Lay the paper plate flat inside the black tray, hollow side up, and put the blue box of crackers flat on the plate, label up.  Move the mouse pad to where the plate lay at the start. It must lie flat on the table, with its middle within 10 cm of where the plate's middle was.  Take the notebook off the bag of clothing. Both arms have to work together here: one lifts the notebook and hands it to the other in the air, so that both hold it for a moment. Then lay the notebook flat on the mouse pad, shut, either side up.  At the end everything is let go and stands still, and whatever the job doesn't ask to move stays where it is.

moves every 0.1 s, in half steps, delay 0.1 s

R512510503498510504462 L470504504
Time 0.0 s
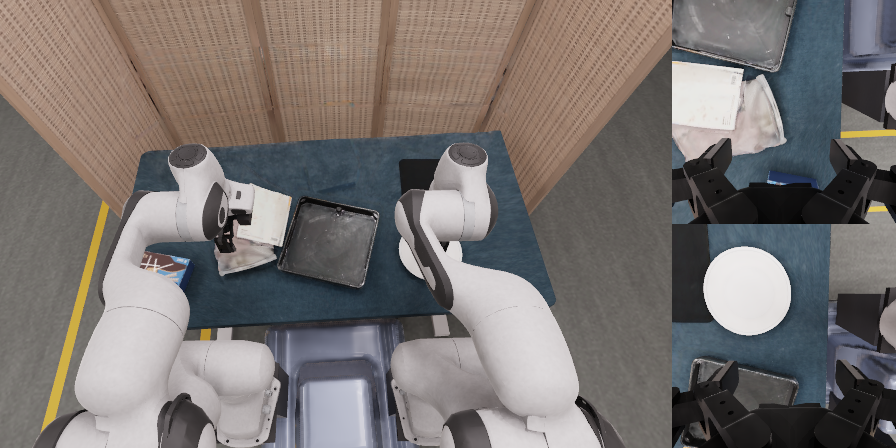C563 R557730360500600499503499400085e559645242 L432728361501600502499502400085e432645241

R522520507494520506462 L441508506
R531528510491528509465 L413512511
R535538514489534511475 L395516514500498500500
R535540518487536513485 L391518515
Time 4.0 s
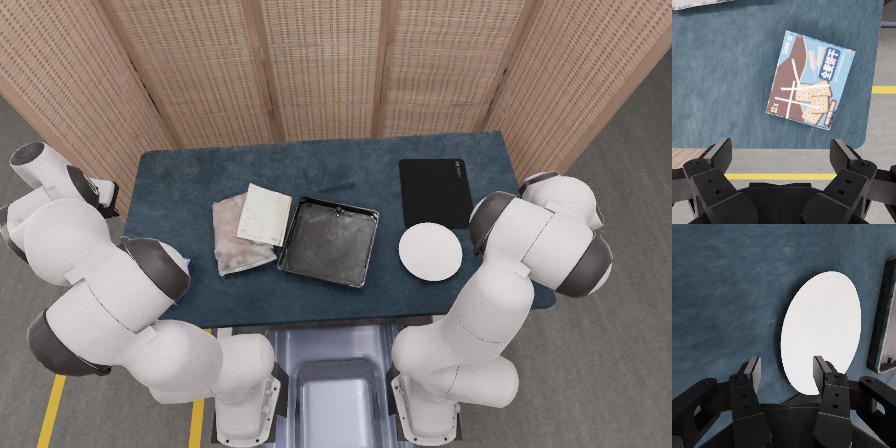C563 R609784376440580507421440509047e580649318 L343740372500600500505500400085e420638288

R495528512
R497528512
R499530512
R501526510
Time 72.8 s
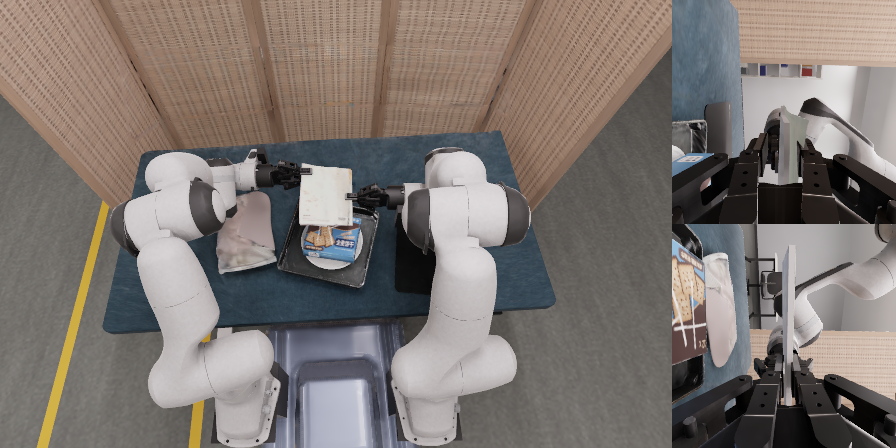C563 R504754405400501501499400499006e555657335 L477754427600498500498400501034e416670342

R500502494 L477502515502494504509
R500502494 L479502515502496504500
R500500494 L485500513
R500498496 L493498510
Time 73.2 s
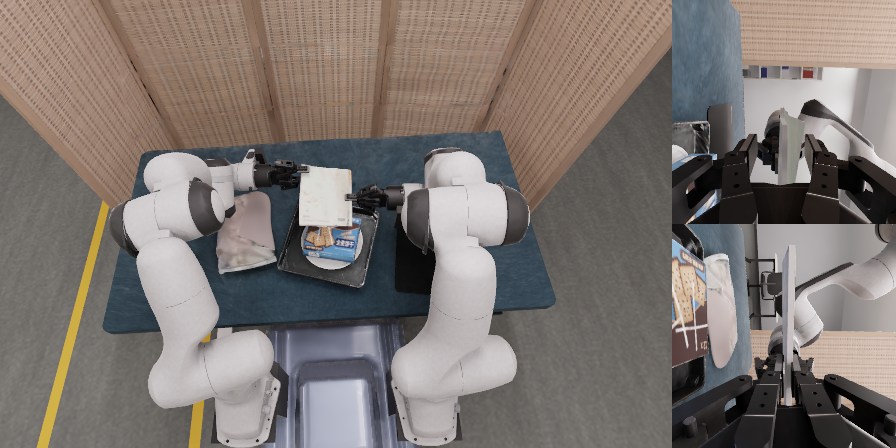C563 R504754405400501501499400500006e555658335 L475754428600499502499400501042e415670342

R500498496 L500500506
R500496498 L504500502
R502496498 L506500498
R502496500 L506500498
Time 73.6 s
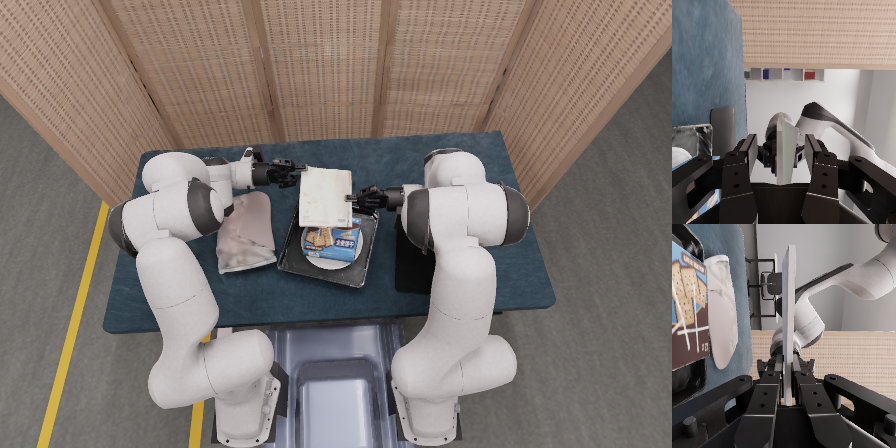C563 R504755405400500501500400500006e555658335 L474754429600500502500400500042e415670342

R502494500 L506500498
R502494500 L504500498
R502494500 L474500498
R502496500 L444500499
R529504492500502496494 L426498499
R557512483498502492494 L418494499
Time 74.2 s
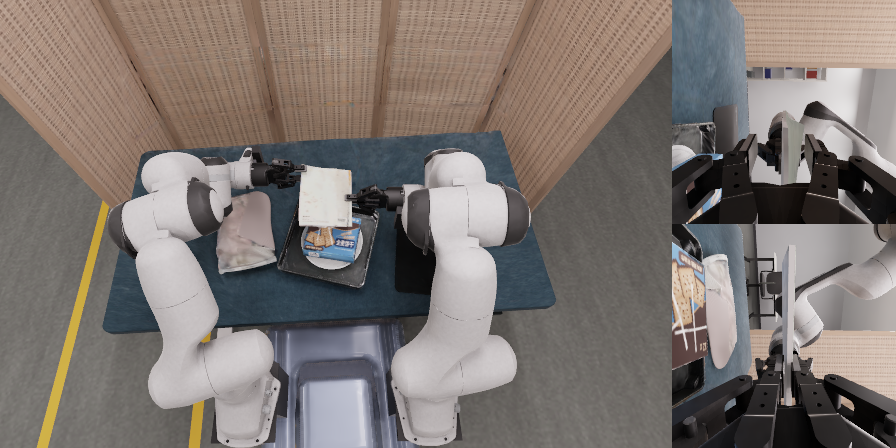C563 R504754405400500502500400500006e556657334 L470755429600502502502400500042e414670342

R584520477499502490494 L420492497
R576518477499500490494 L442492496
R578518475499500490494 L444490497498502494540
R578518471499498488494 L442486496498502494540
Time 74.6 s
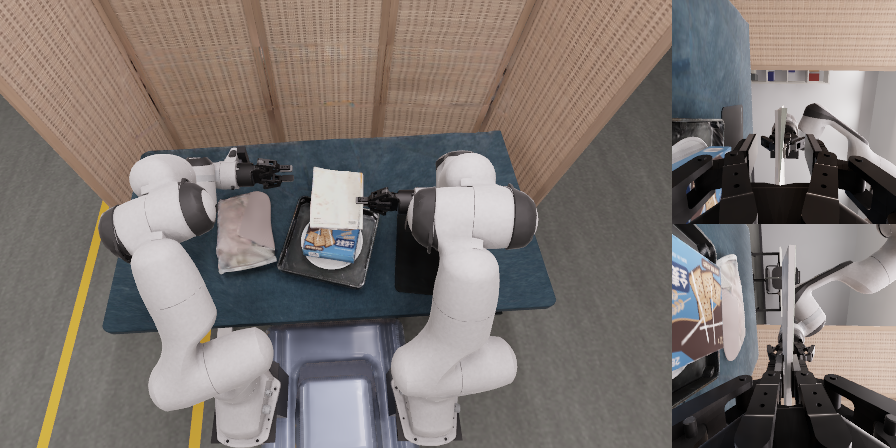C563 R515756403400504505496400501006e559656334 L460754429600503504503400500045e410670341

R584520465499496486494 L432484496498502494540
R568516470499496490494 L442486496498502494531
R572516470499496490494 L434482496498502494522
R576518469499496488494 L430480496498502494513
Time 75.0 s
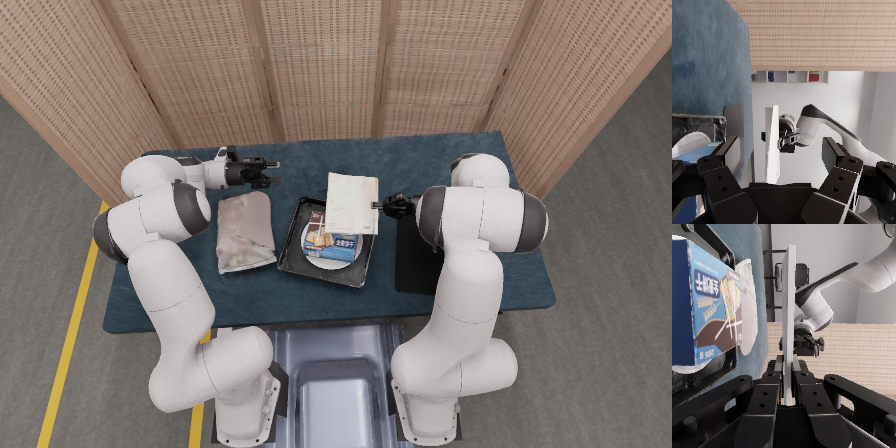C563 R525759400401509506491400501006e562656333 L453752428600503504503400499076e408670340

R584520465499496486494 L422476495498504494505
R568516472499496490494 L438480496498504494500
R572516470499496490494 L458486497498504494500
R576518469499496488494 L480494499498504492500
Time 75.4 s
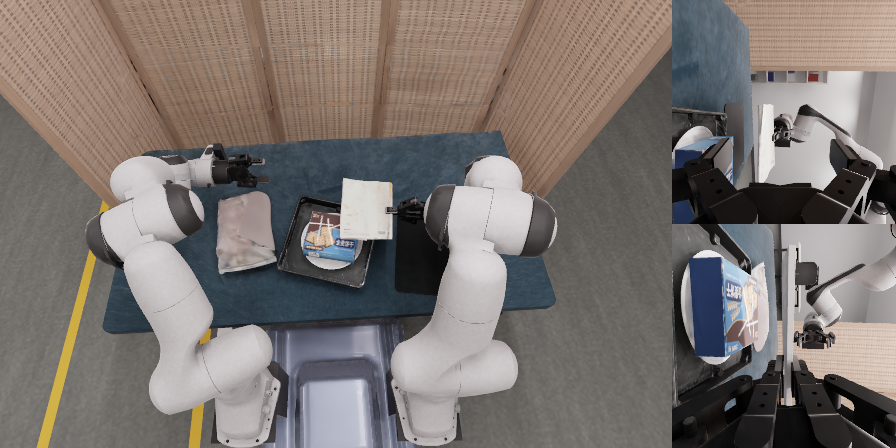C563 R537761397401514508486401501006e565655332 L443749428600503504503400499085e405670339

R586522465499496488494 L492500498498504492500
R572518472499496490494 L496502498498504492500
R576518473499496490494 L496502498498502494500
R578520473499494488494 L494502500498502494500
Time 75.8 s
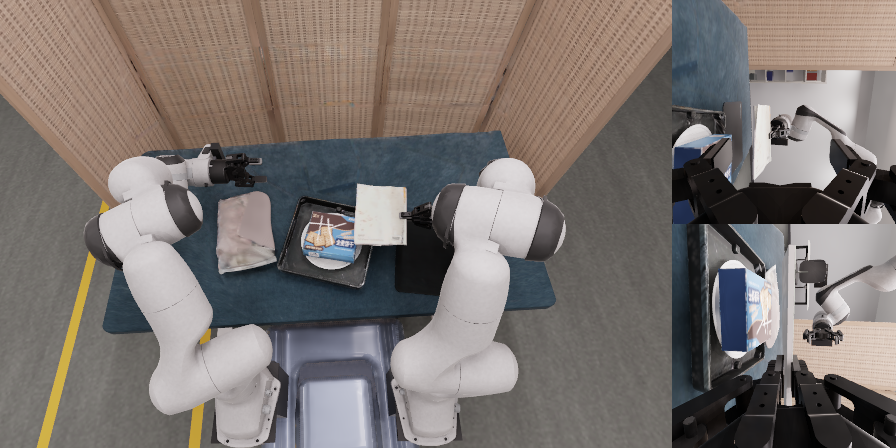C563 R548764393402519509481402502006e569655331 L443749428600502503502400500085e404671339

R588524469497494486494 L494502502
R573520478497494488494 L494500502
R579522479497494488494 L494498504
R584526477497494488494 L496496502
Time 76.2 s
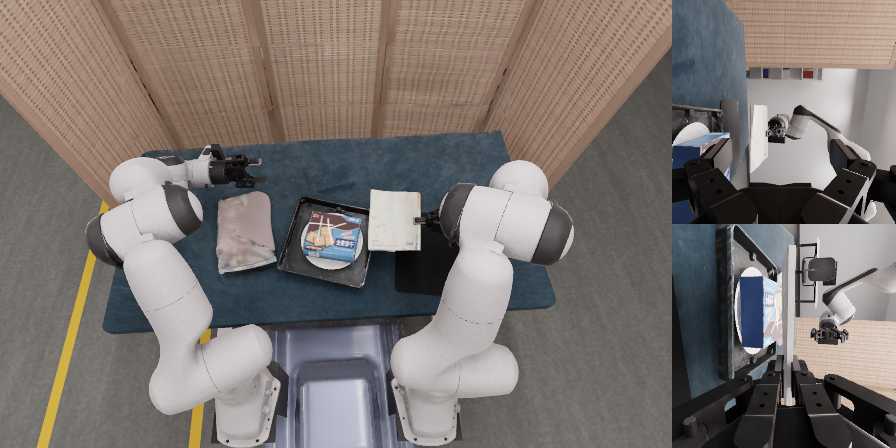C563 R558765390403524510476403502006e572655330 L442749428600500502500400500085e404672340

R594532474497494486494 L498496502
R577530479497494488494
R581540479497494490494
R583550479497492490494
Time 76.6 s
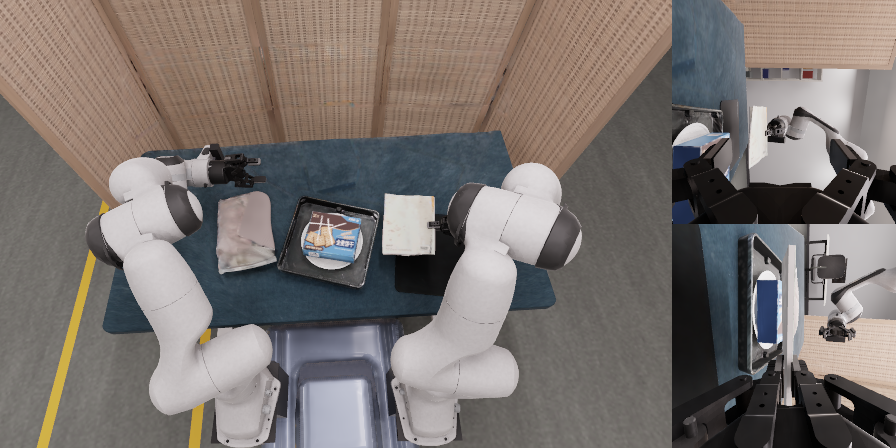C563 R569766387405528512472404502006e575656330 L442749428600500502500400500085e403673340

R588556477495492488494
R586570477495492490494
R580578477495492492494
R567586480494490496494
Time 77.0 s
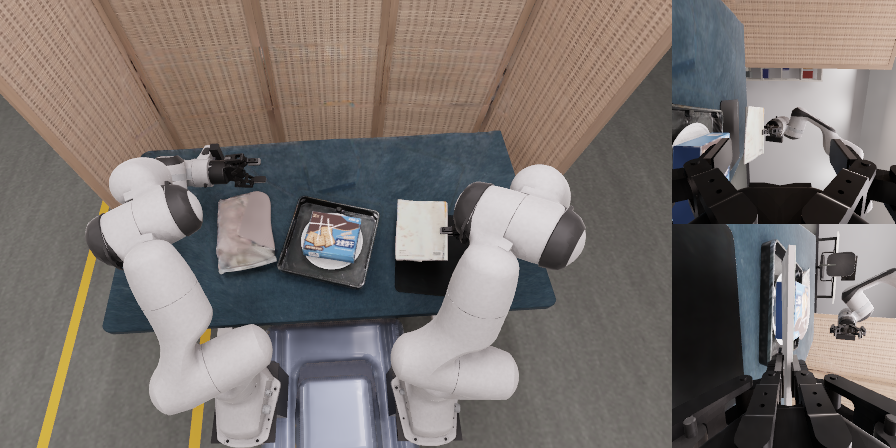C563 R578771384406532513468405502006e578658332 L442749428600500502500400500085e403673340

R557584481494490498494
R547578485494488498494
R533556490496488500494
R522548493496488502494
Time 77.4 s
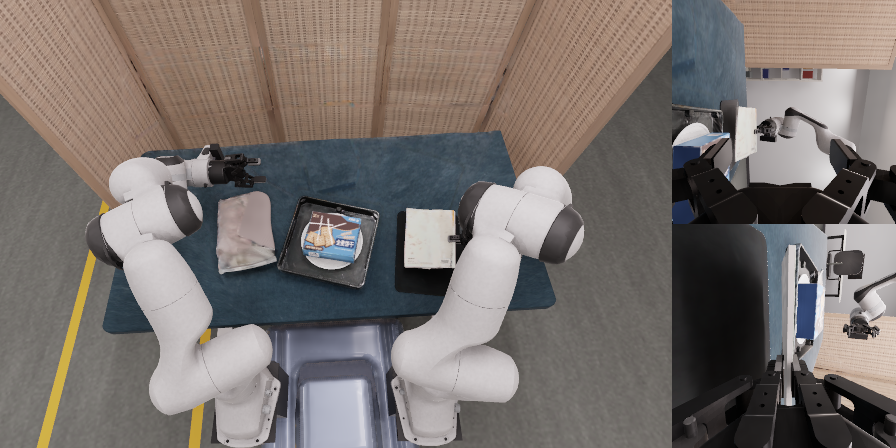C563 R586782382407535513465406503006e582665337 L442749428600500502500400500085e403673340

R518540495496490502494
R516538495496490502494
R516534493496490502494
R514534495496492502494
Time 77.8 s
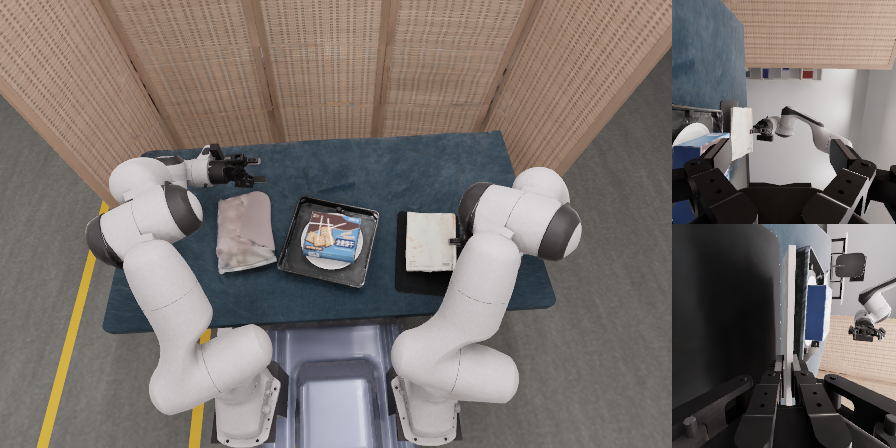C563 R587785382407535512465406503006e584668339 L442749428600500502500400500085e403673340

R514534495498492502494
R512536495498492502494
R512536497498492502494
R512532497496492502494
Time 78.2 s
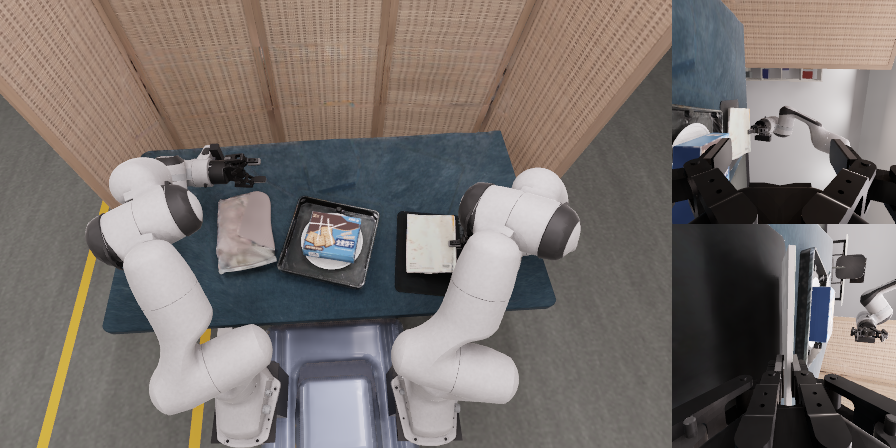C563 R587788382407535511465406503006e585670340 L442749428600500502500400500085e403673340

R512526499496494502494
R510520499498494502494
R510518499498494502494
R510516499498494502494
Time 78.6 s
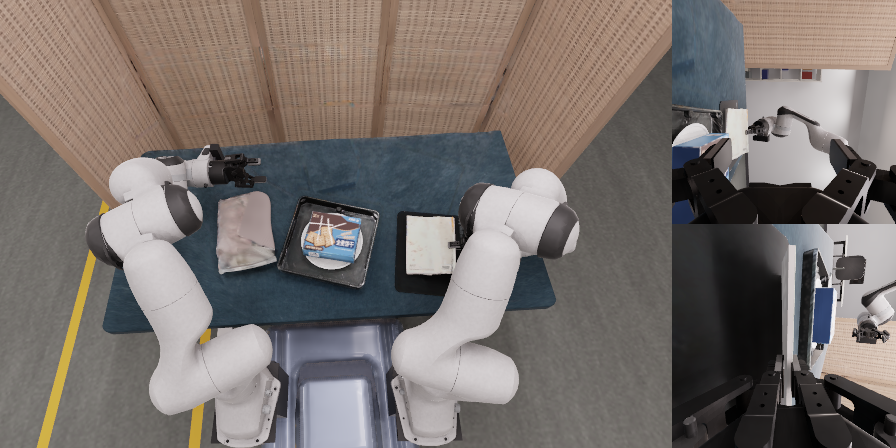C563 R587789381407535511465406503006e585671341 L442749428600499502499400500085e403673340

R510516499498494502494
R510514499498494502494
R508512497
R508510497
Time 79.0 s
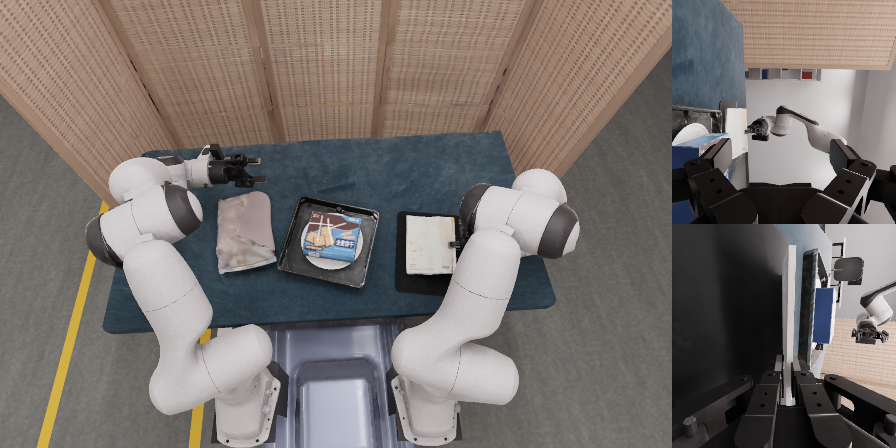C563 R588790382406534510467406503006e586673342 L442749428600499502499400500085e403672340

R506506494
R504504494
R502502494
R500502496
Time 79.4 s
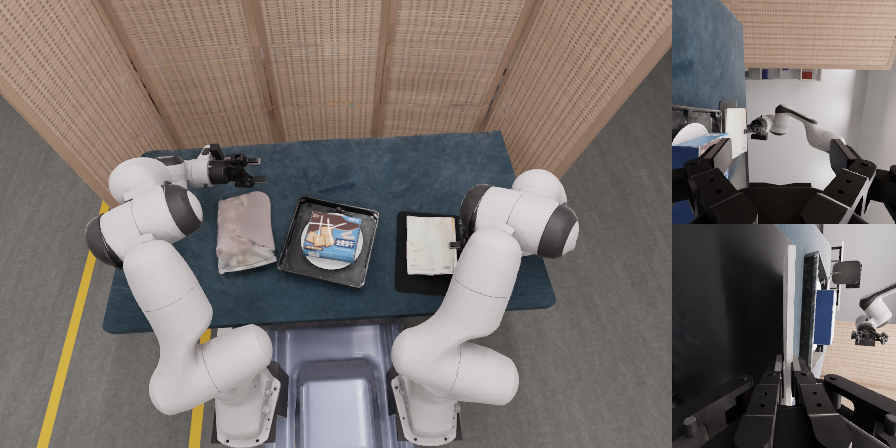C563 R589791382406533508467406503006e587674342 L442749428600499502499400500085e404672340

R500502496
R500502496
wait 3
R508514498499500484524
R516526497498500470524
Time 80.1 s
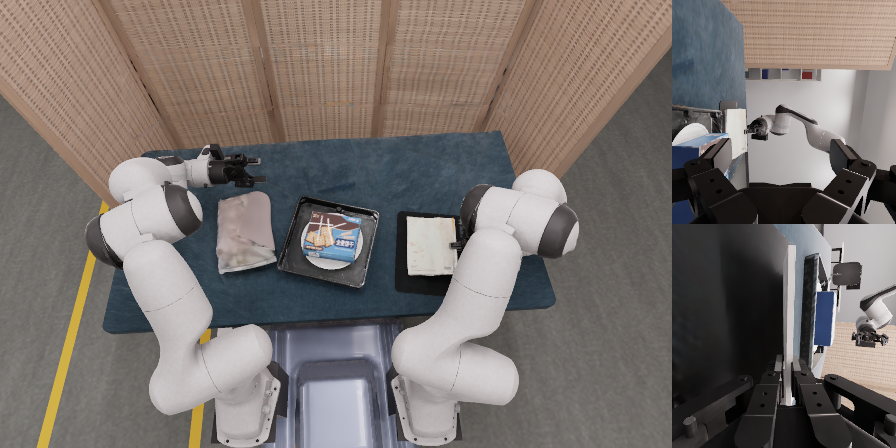C563 R589791381406534508466406503007e586674342 L442749428600500502500400500085e404672340

R528528498496502466523
R526510500498502472514
R528490500501504484500
R540492498501506488500
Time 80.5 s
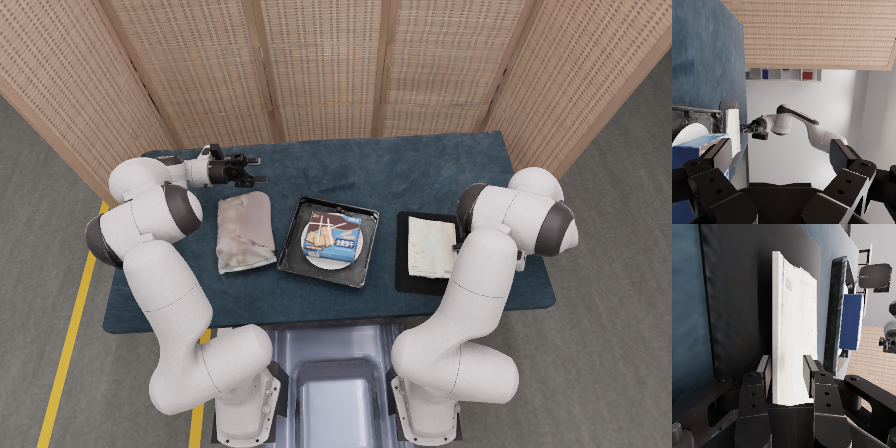C563 R593797381412547505454411503030e585673342 L442749428600500503500400500085e404672340

R546466497500506494500
R548440499
R544396505500504500540
R538356508502506504540
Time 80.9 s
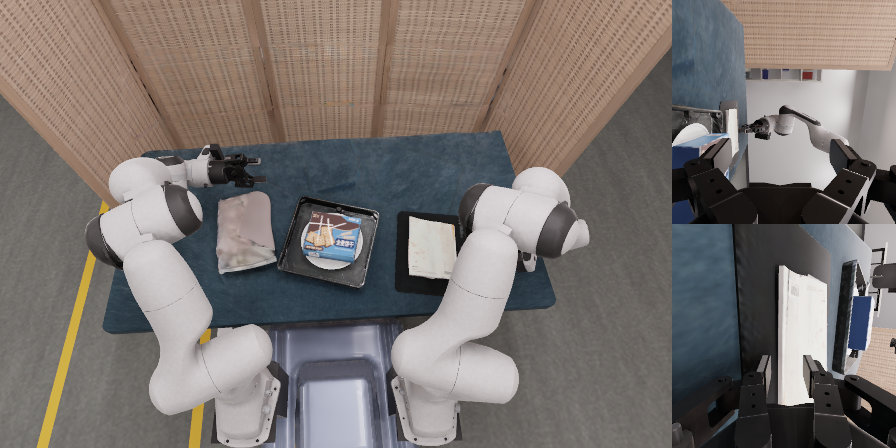C563 R601795379415552505448414504031e585671341 L442749428600500503500400500085e404672340

R531328510502506506540
R527318510502506506540
R512362507502506508533
R498410506500506508524
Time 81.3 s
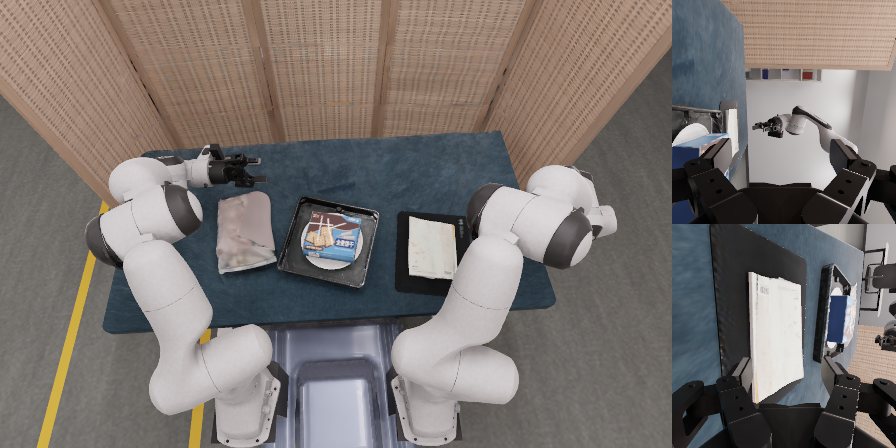C563 R609775379415553506447415503066e585663334 L442749428600500503500400500085e404672340

R486454503500504508515
R480478501497504510505
R478484501497502510500
R478484503497502510500
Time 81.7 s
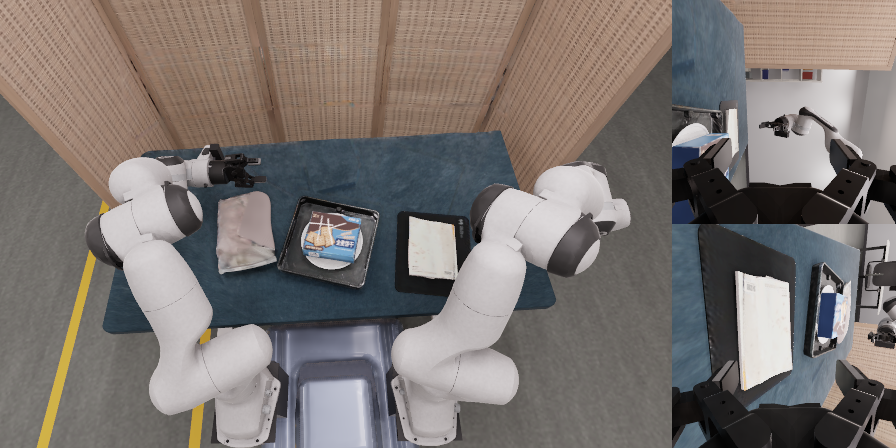C563 R610768379415553506447415503085e585659330 L442749428600500503500400500085e404672340

R482488503500502508500
R488492505
R492494505
R496494508
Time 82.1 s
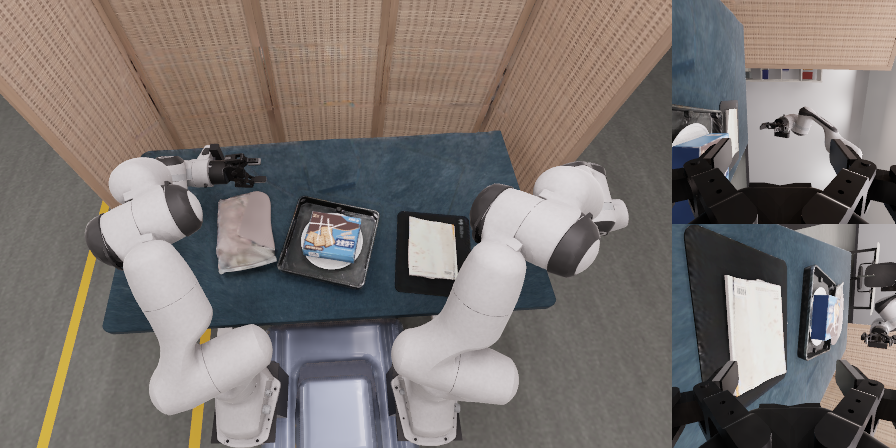C563 R608767379414550506450414504085e585659330 L442749428600500503500400500085e404672340

R498496508
R498496506
R500496504
hold
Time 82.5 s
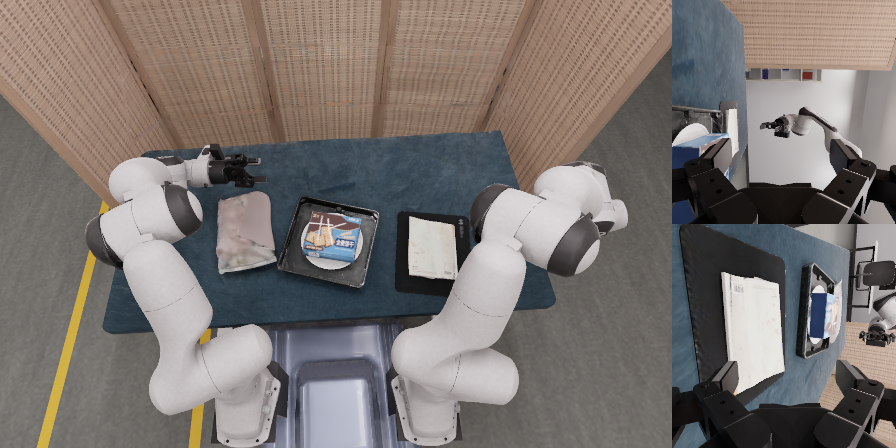C563 R608767380413550507450413504085e585659330 L442749428600500503500400500085e404672340

hold
hold
hold
hold
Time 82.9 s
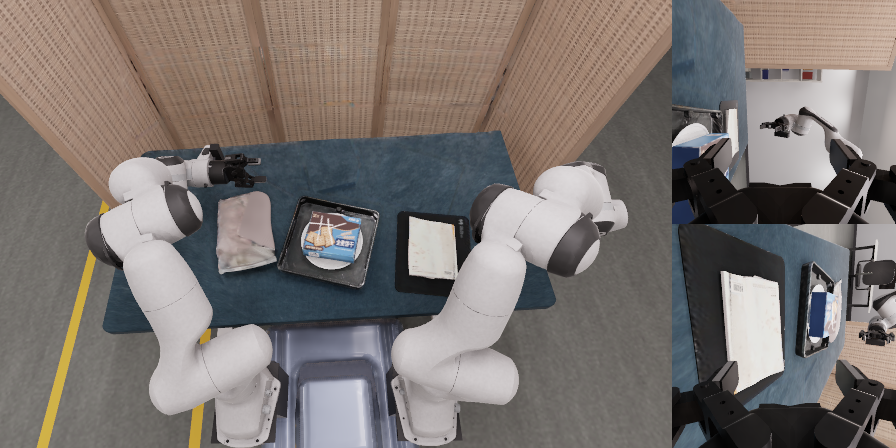C563 R608767380413550507451413504085e585659330 L442749428600500503500400500085e404672340

hold
hold
hold
hold
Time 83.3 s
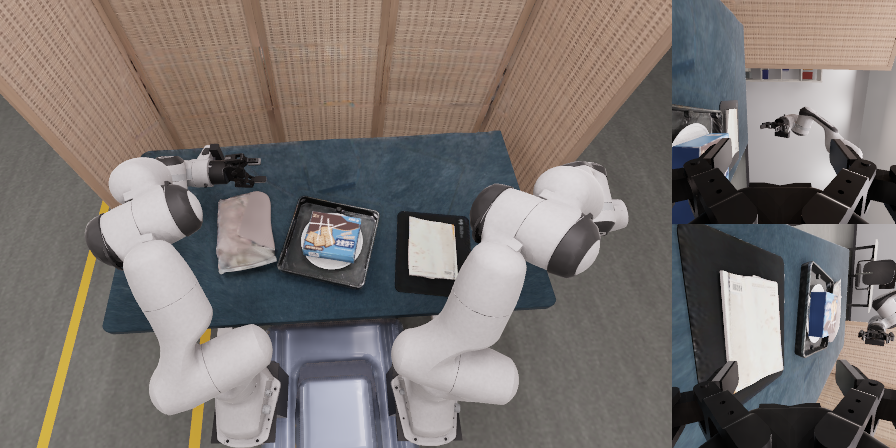C563 R608767380413550507451413504085e585659330 L442749428600500503500400500085e404672340

hold
hold
hold
hold
